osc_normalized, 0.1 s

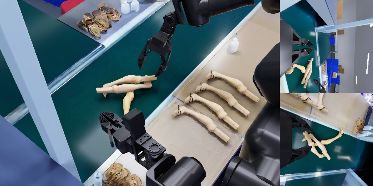R 559 -113 99, 8 47 -88, 95 23 21, 62. L 476 222 220, 96 -15 -22, -16 -99 -3, 5. Camera 26 593 1025, 41 -49 -77, -78 -63 -1

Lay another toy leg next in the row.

[0.018, 0.005, 0.001, 0.008, 0.046, -0.100, -0.32, 0.000, 0.000, 0.000, 0.000, 0.000, 0.000, 0.90]
